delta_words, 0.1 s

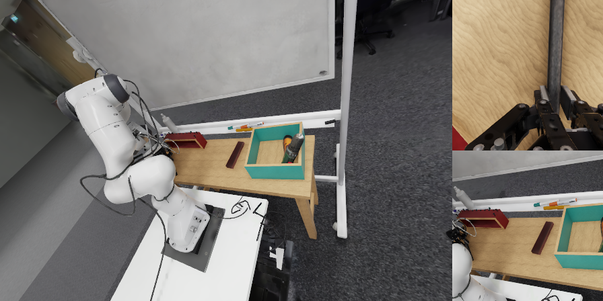R -738 728 734, 19 97 -15, -86 9 -50, 19. Camera 700, -31 69 65, 91 41 0

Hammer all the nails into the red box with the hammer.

R right 2 up 2 near 1 open 12
